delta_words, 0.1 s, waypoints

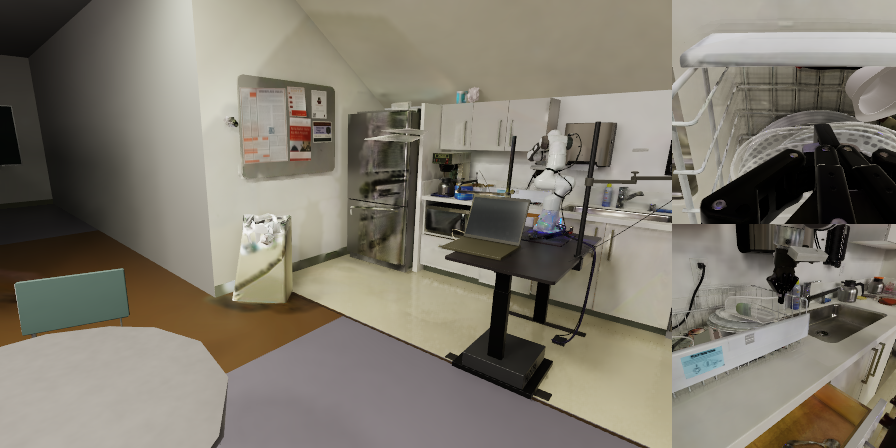R 1802 395 3288, 10 99 9, -72 1 69, 0. Camera 587, 0 23 97, 100 0 0

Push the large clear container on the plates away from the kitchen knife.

R right 8 down 4 away 10 tipnear 1 cw 1 tipleft 2 close 1
